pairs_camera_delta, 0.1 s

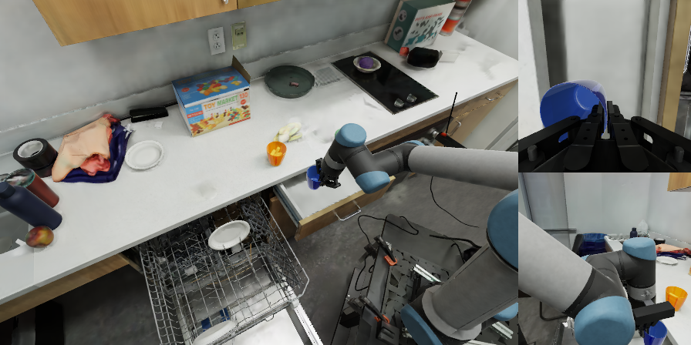R 237 34 966, -7 48 87, 45 80 -40, 4. Camera 810, 0 -60 -80

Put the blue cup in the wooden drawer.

position x=+0 y=+40 z=+55 rotation rx=-0.1 ry=+0.0 rz=+0.0 grip=-4
